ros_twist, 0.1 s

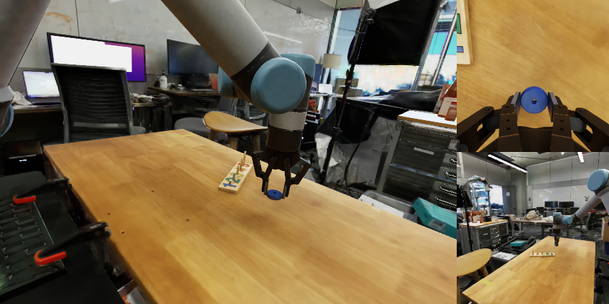R 591 -203 61, 0 0 -100, 52 -86 0, 35. Camera 124 -504 330, 66 67 -33, 73 -68 9

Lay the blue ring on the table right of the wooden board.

twist: {linear: {x: 0.004, y: -0.001, z: -0.055}, angular: {x: 0.00, y: 0.00, z: 0.00}}
gripper: {position: 0.000}
